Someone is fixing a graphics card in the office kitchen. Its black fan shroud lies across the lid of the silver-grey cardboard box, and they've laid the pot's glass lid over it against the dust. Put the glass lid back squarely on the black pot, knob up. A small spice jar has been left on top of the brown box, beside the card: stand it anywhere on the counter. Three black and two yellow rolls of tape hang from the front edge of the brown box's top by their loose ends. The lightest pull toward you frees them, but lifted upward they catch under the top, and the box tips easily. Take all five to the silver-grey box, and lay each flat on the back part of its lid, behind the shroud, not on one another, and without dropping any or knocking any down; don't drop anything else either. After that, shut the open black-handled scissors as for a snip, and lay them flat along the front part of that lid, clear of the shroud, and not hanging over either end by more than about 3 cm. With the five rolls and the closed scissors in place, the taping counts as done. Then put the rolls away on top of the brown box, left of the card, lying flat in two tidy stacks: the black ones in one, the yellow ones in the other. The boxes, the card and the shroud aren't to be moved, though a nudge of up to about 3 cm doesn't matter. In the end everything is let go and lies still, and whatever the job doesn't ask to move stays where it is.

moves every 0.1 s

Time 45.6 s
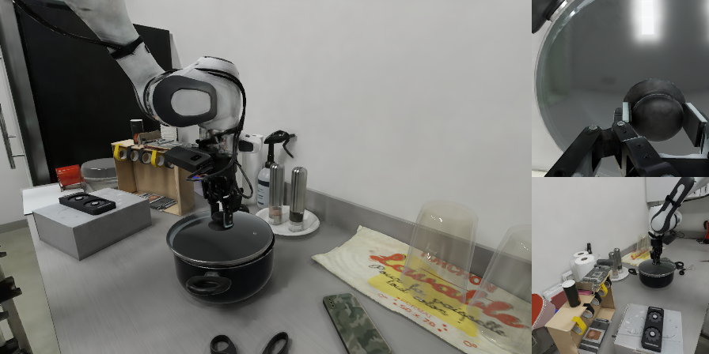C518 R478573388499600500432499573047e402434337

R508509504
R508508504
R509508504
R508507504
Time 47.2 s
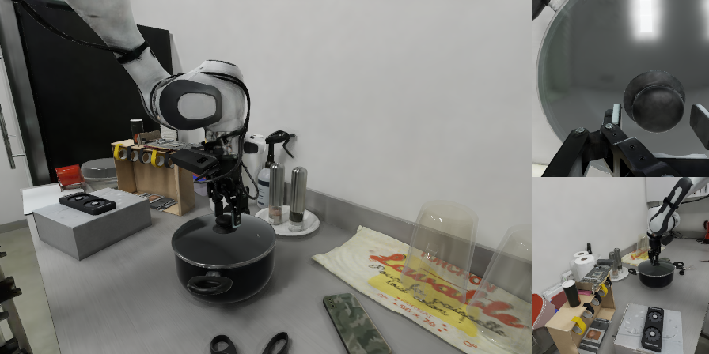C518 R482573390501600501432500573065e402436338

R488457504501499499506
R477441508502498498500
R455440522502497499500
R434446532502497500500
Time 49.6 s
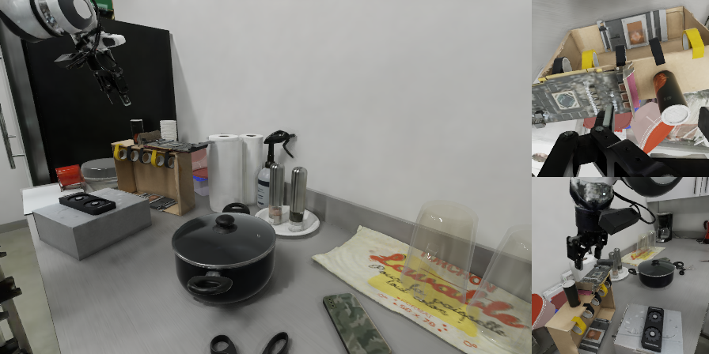C518 R381514478518594528420498560074e360418347

R472506531
R480506524498499498500
R490507513
R497507505497500498500
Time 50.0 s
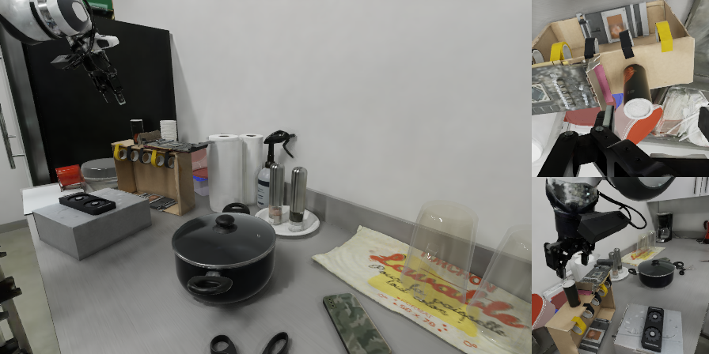C518 R372513488519594530419498559074e359422354

R502507499497500499500
R504507496497500499500
R504507495497500499500
R504507494497500499500
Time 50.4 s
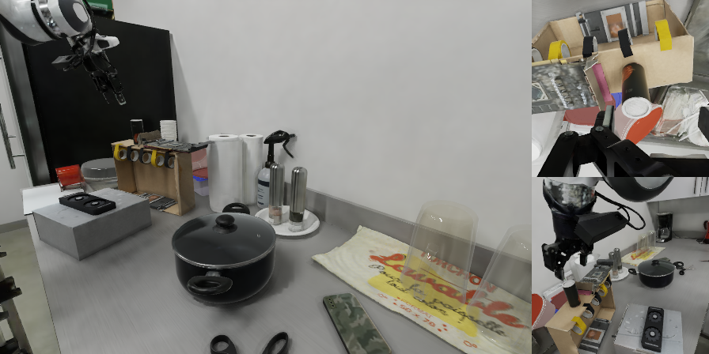C518 R372514489519594529419499559074e360422355

R503507495
R502505497
R502502498
hold
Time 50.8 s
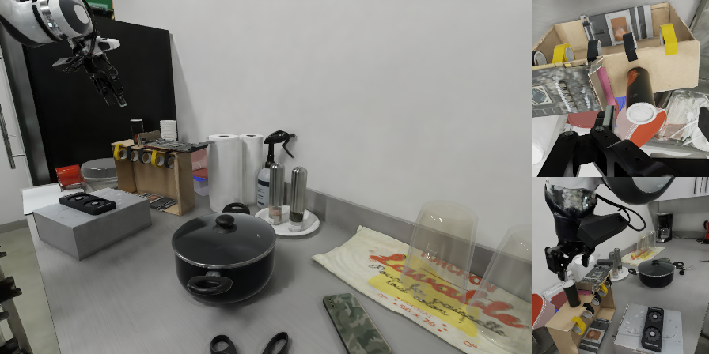C518 R373515488520594527419500559074e360423355

hold
hold
hold
hold
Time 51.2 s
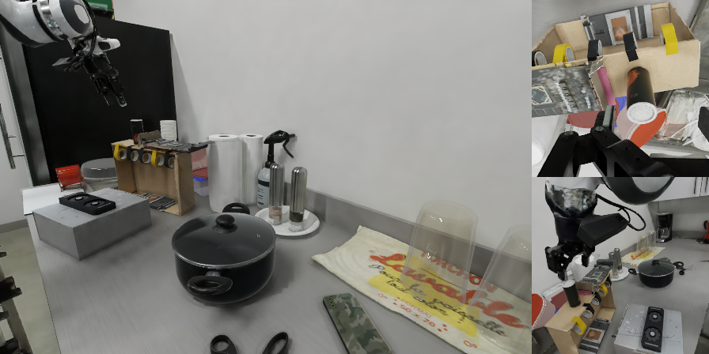C518 R373515488520594527419500559074e360423355

hold
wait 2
R504507504504499496500
R508514508509498493500
R512523514514497491493
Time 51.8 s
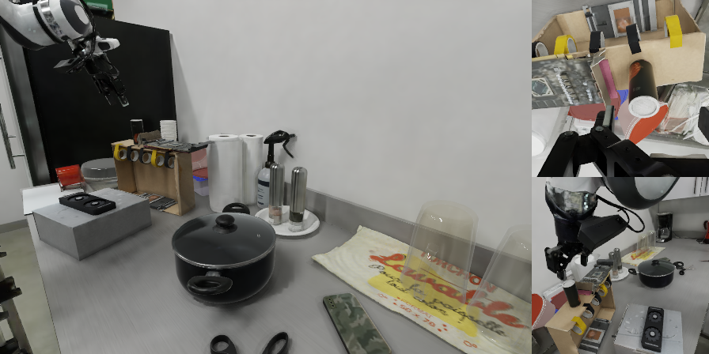C518 R374515489523593530419502558074e360423355

R513531515517496490493
R513538517516496492491
R511541518514497493500
R509539518510498497500
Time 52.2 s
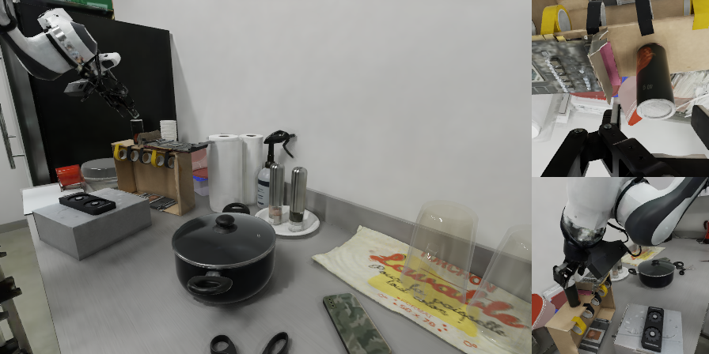C518 R381524494532584544417503556064e361426359

R506535519506498499500
R504525518504498501500
R503517519503498501500
R500509516503499501500
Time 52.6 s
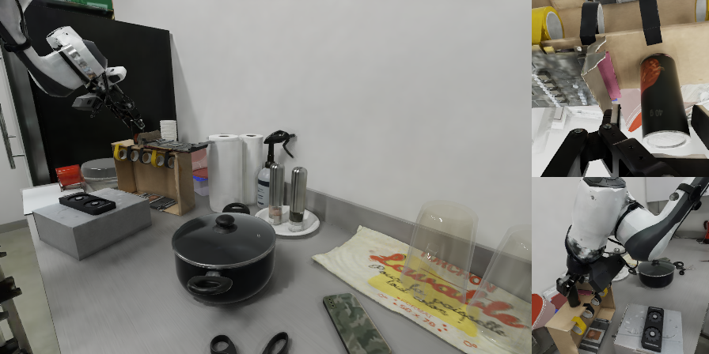C518 R383534497533582546417502556064e362431364

R498505512503499500500
R497502509503499500500
R496501506
R496500505
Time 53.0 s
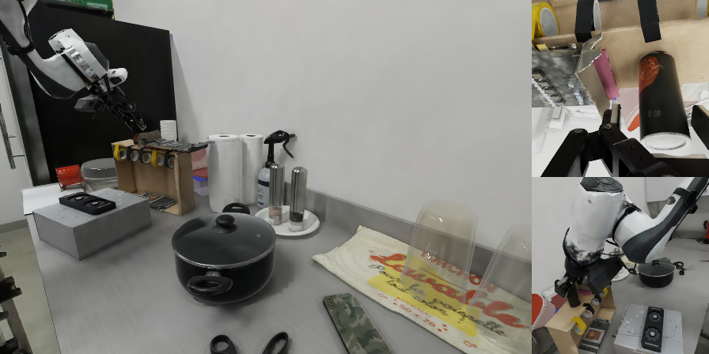C518 R384535499533582547417502556064e362432366

R497501505
R497501504
R498501502
hold
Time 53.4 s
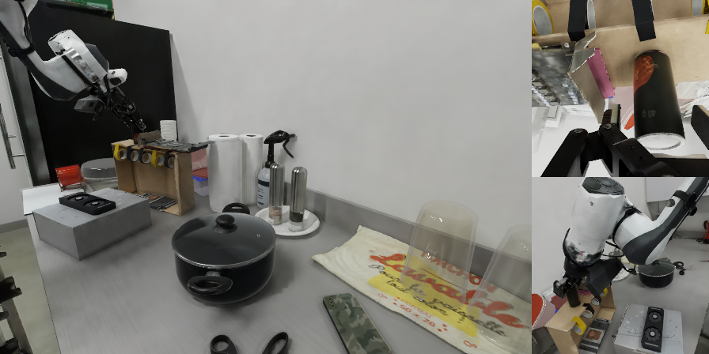C518 R383535500533581549417500555064e361432366

hold
hold
hold
R500500500500500500460
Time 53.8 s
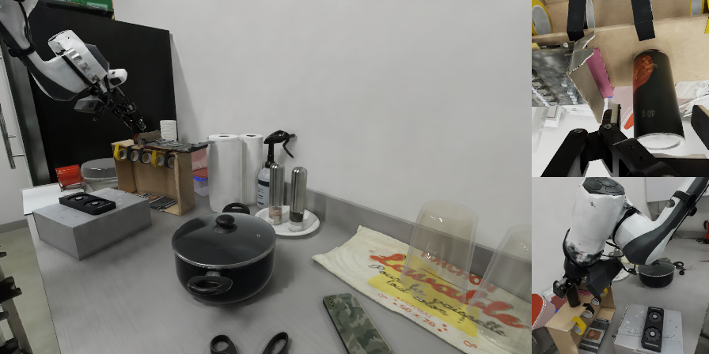C518 R383535500532581549417500555062e361433366

R500500500500500500460
R500500500500500500460
R500500500500500500460
R500500500500500500460
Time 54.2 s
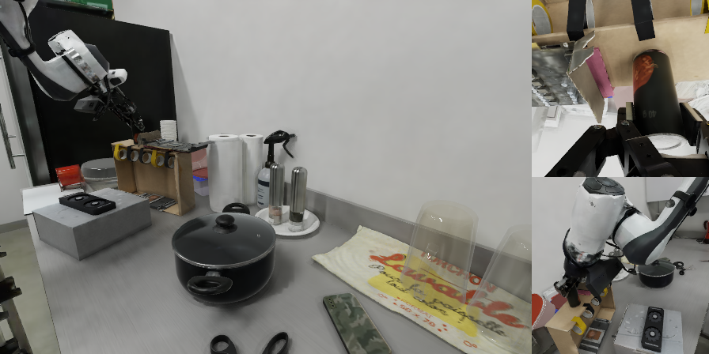C518 R383535500533581549417500555041e361433366

R500500500500500500460
R500488498500500500460
R499476496
R491474473
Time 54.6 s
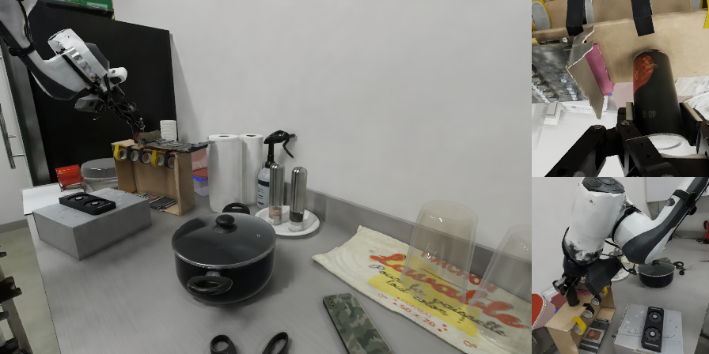C518 R383533501533580550417500555041e360431365

R482476449499499500490
R475484422
R471490403
R490497395
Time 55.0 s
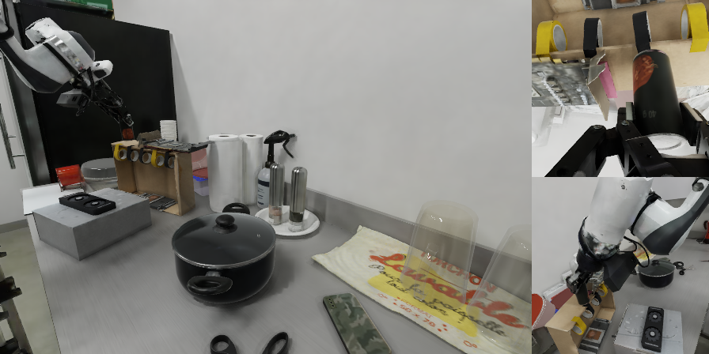C518 R378530490532580551416500554041e358424358

R509502392498503501490
R537509405498505501490
R556513418499507502490
R567516433499508502490
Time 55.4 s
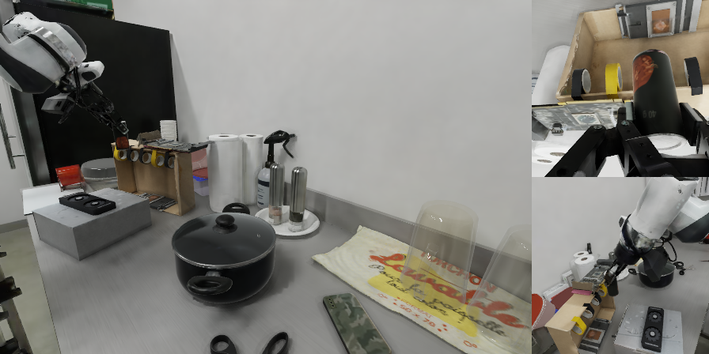C518 R385533465534580548418501557041e358416344

R571518442500508502490
R571519449500508501490
R570520453500507501490
R568527457500507501490
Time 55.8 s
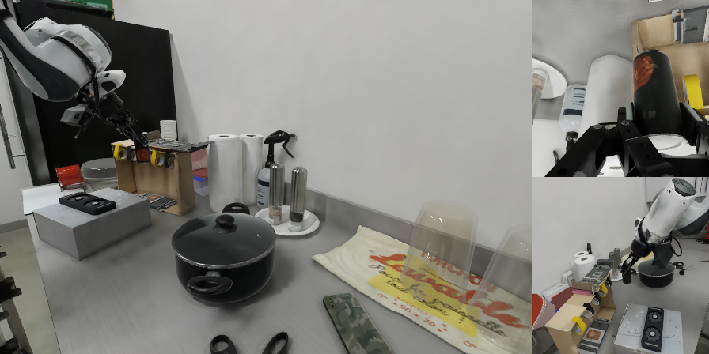C518 R412540447538581545423501564041e365416342

R567533461500507501490
R561545470501506501490
R556556478501505501490
R540571490501504502490
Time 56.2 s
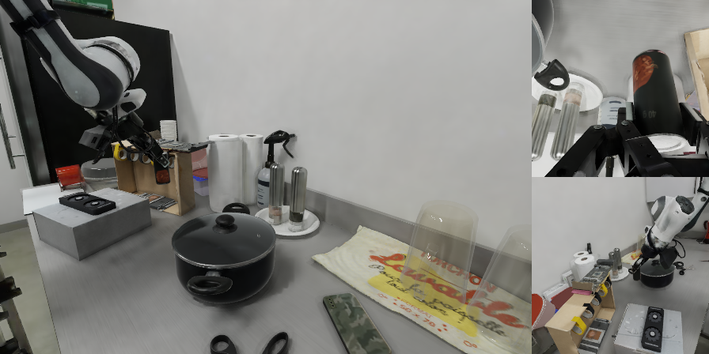C518 R430553433541581541427503568041e374422346

R528581500502503502490
R517582508502502502490
R510579512503501501490
R507566513503501501490
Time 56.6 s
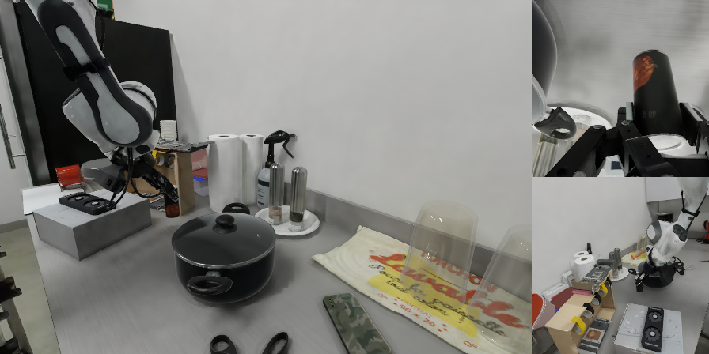C518 R436578430541582540428502569041e389434353

R506554513503501500490
R505538513503500500490e533532500
R505526512503500499490e527525496
R505517510503500499490
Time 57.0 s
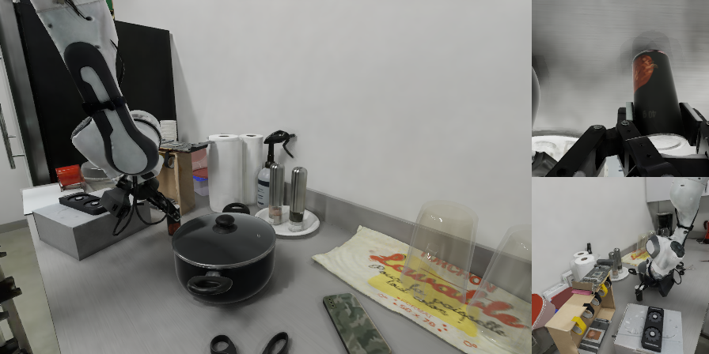C518 R435591431540583540429500570041e398444356

R506512508
R505505507
R504499508
R503498507
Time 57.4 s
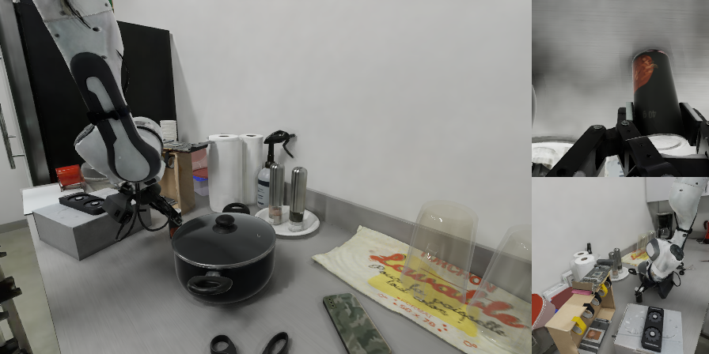C518 R436595432539582541429499570041e401447355

R503498506
R503498505
R503498505
R502498504
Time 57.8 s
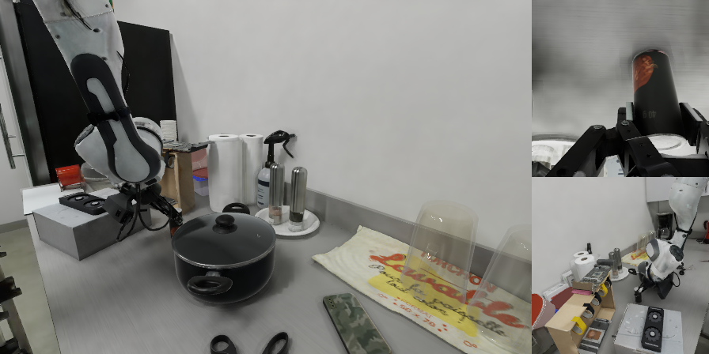C518 R436595433540582541429499570041e401448355

R502498502
R501498501
R501498500
hold
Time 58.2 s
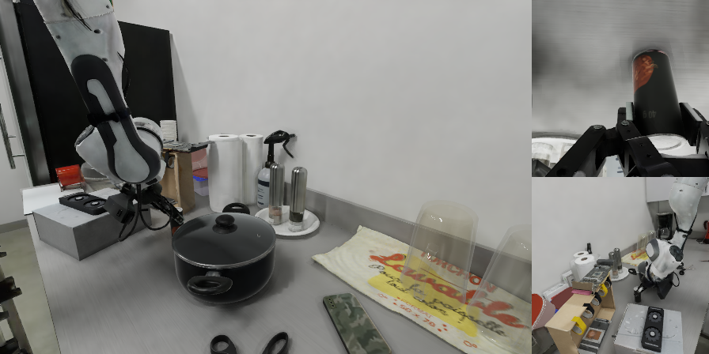C518 R437595433541581542428500570041e402448355

hold
hold
hold
R500499499500500500523
R500499500500500500523
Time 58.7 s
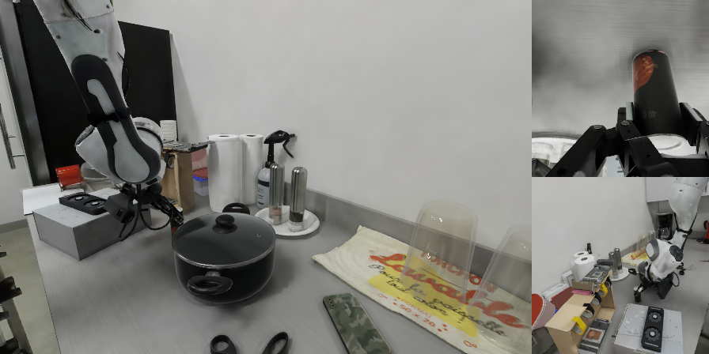C518 R437595434541581542428500570044e401448354

R494488494500500500523
R489478489500500500517
R481458480500499500507
R474440471500498500500e475444464
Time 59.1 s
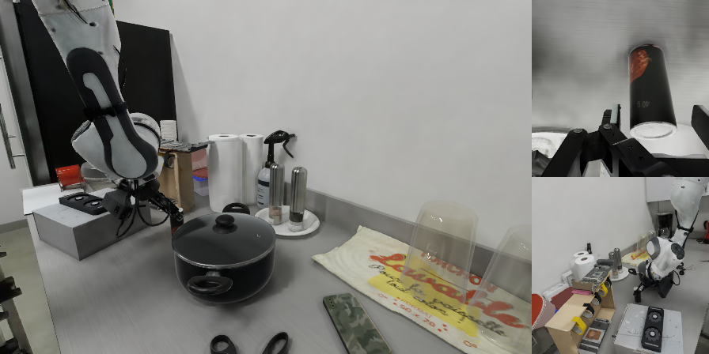C518 R435590433540581543427500569064e400444352

R476421473500489500500e472437454
R480409477499481500500
R480413498502478497492
R477422519505479495492e480465465
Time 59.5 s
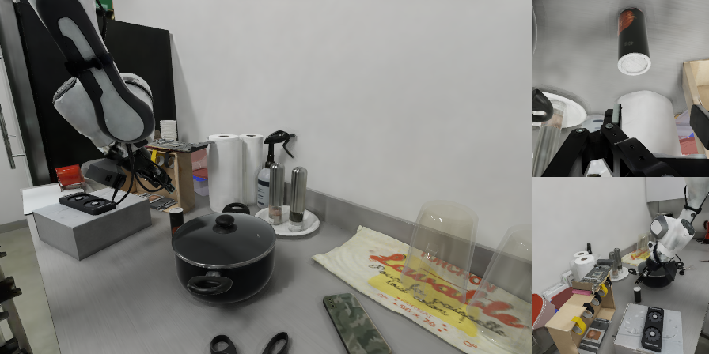C518 R431569432534580550418499558062e395431342

R466443542508483494484e490483480
R458461556509486494490
R460476557510489495485
R466482558510492495493e511511507
